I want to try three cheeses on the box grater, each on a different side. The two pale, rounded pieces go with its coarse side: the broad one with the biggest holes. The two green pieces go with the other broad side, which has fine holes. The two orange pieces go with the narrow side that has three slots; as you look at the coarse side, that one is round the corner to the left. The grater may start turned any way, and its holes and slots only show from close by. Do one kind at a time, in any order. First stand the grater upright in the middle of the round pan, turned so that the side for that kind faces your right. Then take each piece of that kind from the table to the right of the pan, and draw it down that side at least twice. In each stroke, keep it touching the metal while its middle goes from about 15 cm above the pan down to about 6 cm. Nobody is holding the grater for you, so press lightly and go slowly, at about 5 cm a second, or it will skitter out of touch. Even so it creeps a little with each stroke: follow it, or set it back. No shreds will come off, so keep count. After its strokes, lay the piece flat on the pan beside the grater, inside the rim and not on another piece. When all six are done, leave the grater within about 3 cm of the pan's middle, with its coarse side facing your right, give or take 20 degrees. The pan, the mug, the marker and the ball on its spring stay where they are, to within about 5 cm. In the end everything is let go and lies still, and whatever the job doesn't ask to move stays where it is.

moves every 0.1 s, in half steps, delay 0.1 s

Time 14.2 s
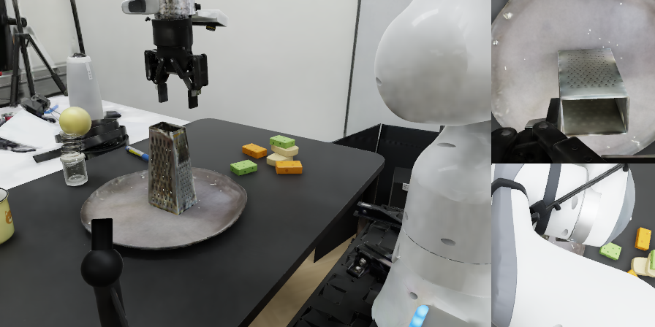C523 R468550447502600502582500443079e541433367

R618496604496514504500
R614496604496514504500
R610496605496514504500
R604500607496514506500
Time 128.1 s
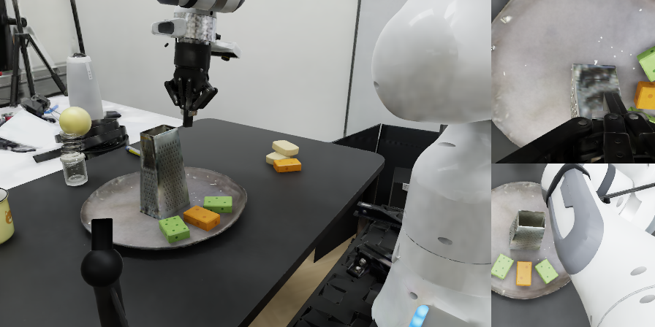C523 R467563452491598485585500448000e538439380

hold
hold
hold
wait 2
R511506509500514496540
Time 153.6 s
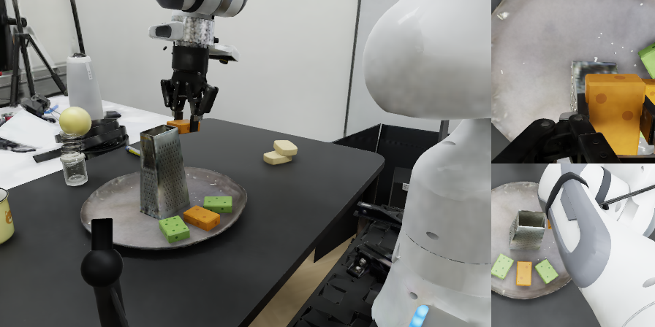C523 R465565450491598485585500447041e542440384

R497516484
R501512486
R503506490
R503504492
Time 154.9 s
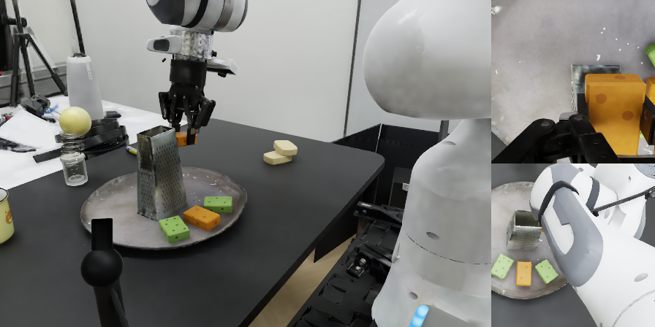C523 R464572448489598484584501446041e541442386

R501538510
R501538510
R501538512
R501538512
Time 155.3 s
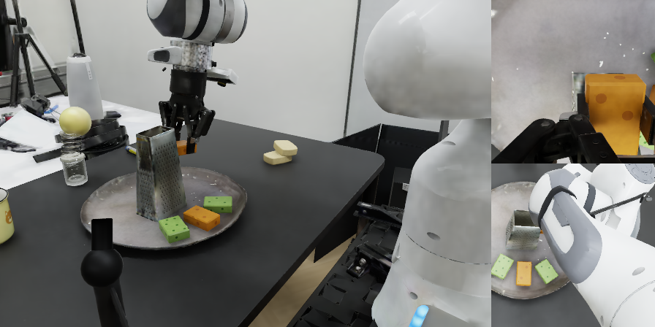C523 R464577448489598484584500446041e540444389

R501538514
R501538514
R501538514
R499538516
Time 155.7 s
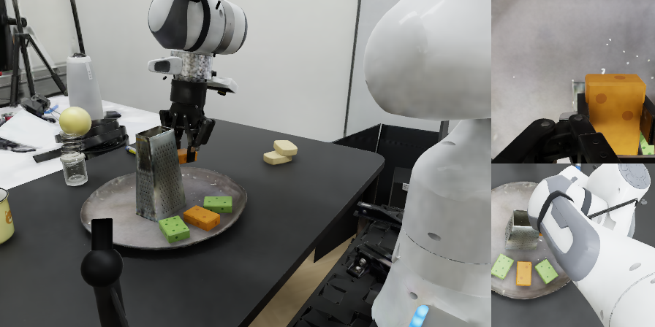C523 R464582448489598484584500446041e539447392

R499538516
R497538518
R497538518
R496538520
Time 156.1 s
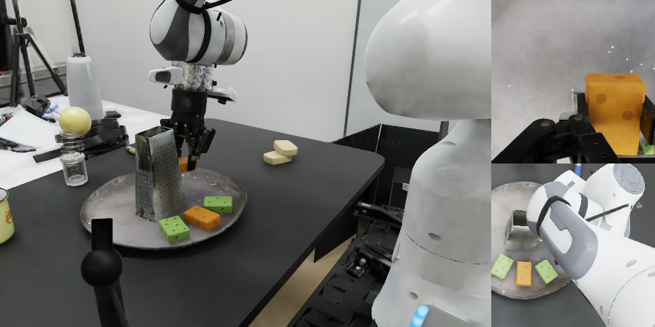C523 R464587448489598484584500446041e538449394

R494538520
R502530530
R509522539
R516486529
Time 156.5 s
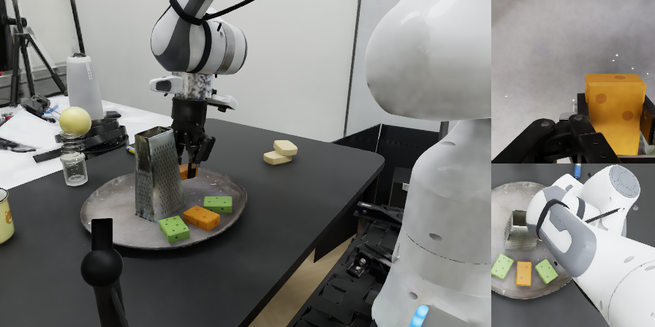C523 R464591449489598484584500445041e537451396

R521454516
R516414505
R514380497
R511364491
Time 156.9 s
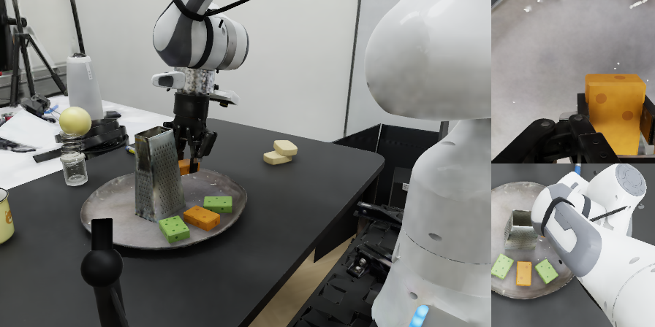C523 R465585451489598486583501445041e538448394

R511362485
R512392481
R510422479
R511456483
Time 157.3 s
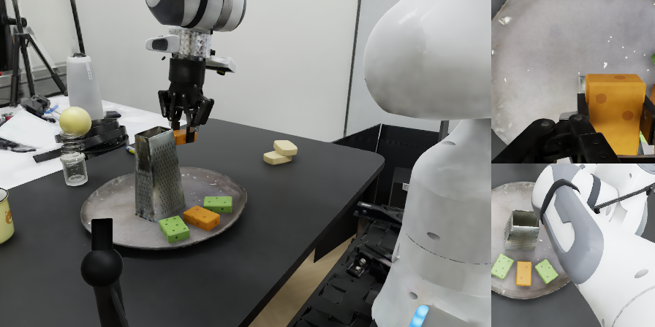C523 R463568450490599487583501445041e540442386

R515480485
R517490489
R517494491
R515492491
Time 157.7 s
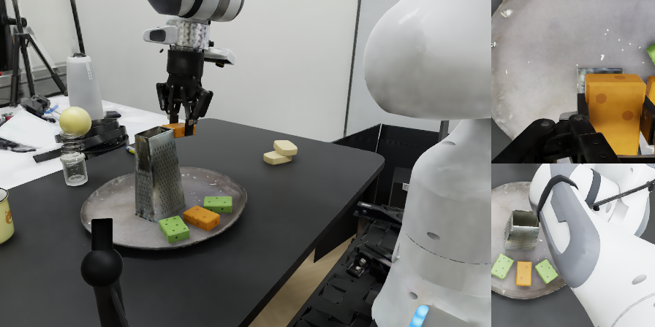C523 R464566449491599487584501445041e541441384

R513490493
R511490493
R508490495
R504492496
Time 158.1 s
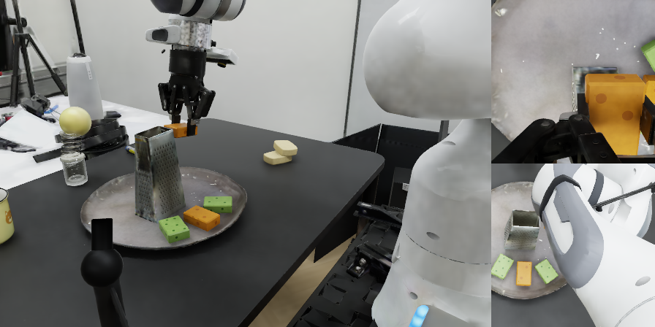C523 R465565449491598485584500446041e541440383

R502496498
hold
hold
hold
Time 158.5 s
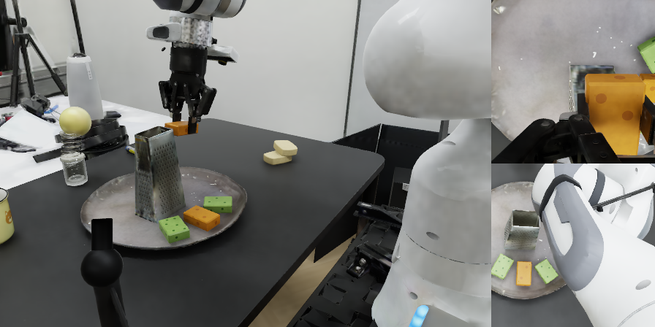C523 R465565448491598485584500446041e541440382

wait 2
R494506496
R489510491
R485512485
R481514484
R483512489
R484510497
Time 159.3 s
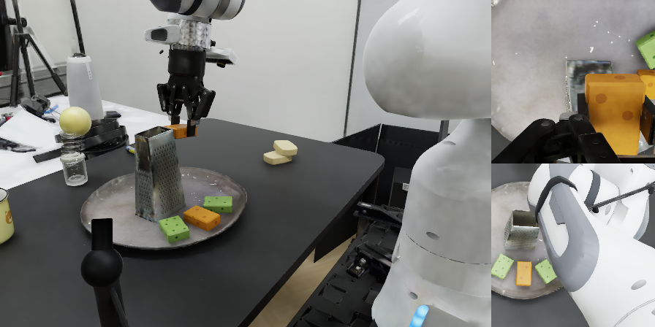C523 R465566445492598484585499448041e541440382

R486508501
R488508503
R488508503
R488508503
R488518503
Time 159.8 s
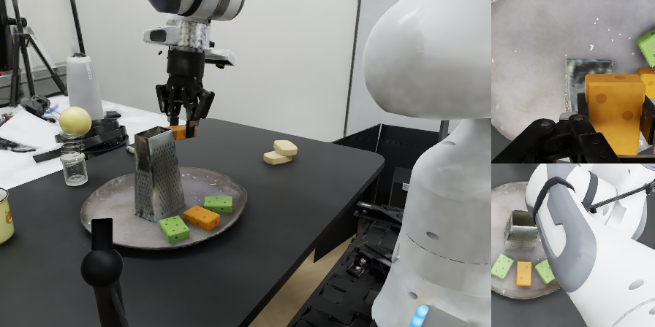C523 R464566445491598485585499448041e541440382

R490526503
R494534505
R495540508
R497542510
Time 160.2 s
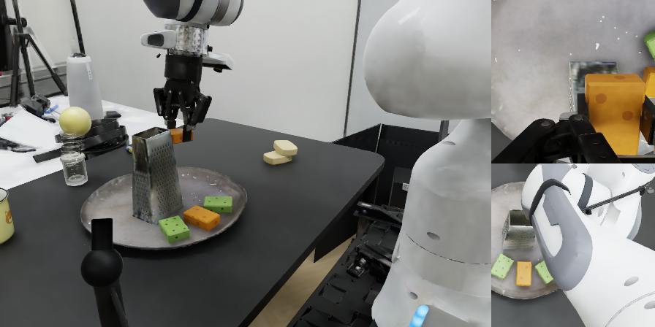C523 R463569445490598485585500447041e540441384

R499542512
R499542512
R501542514
R501540514
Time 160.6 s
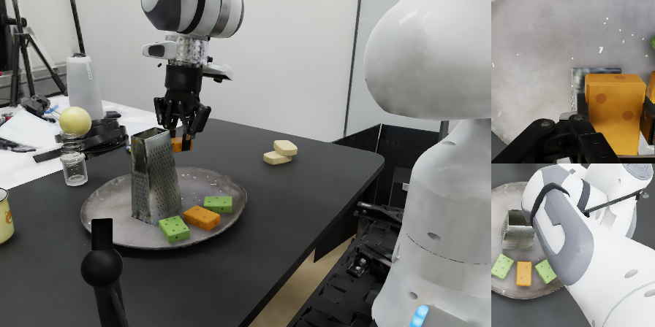C523 R462574445489598484584501446041e540443387

R501540514
R499540516
R499542516
R499542516
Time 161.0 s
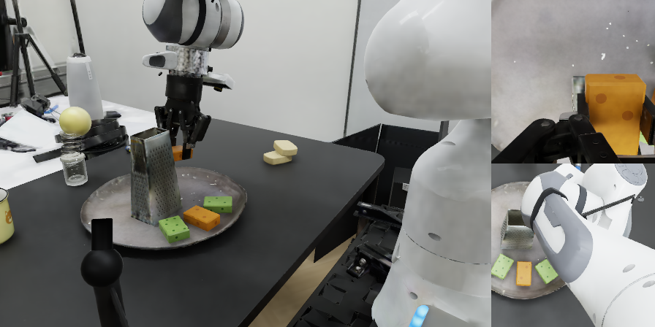C523 R462579445489598484584501446041e539445389

R499542518
R497542518
R496540520
R494540520
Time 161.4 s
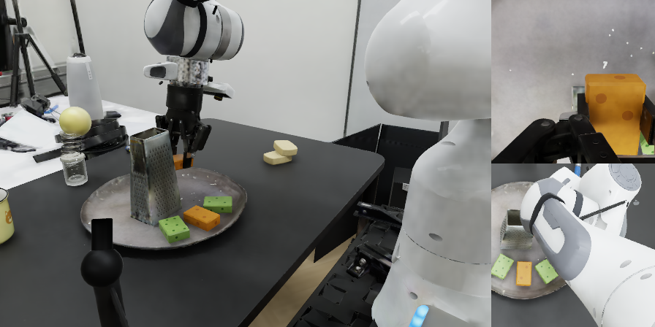C523 R462584445489598484584500446041e538447392

R494540522
R492540521
R492542521
R498534528
